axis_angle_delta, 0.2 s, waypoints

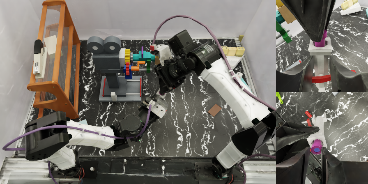R 249 -70 255, 19 52 -83, 71 -66 -25, 21. L 236 -50 205, 84 -54 7, -50 -81 -32, 26. Camera -172 -4 921, 52 4 -85, 2 -100 -4

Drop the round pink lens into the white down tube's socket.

right position: 0.0 0.2 -0.3; rotation: -0.49 0.66 0.56 0.7; gripper: 0.0
left gripper: 0.0
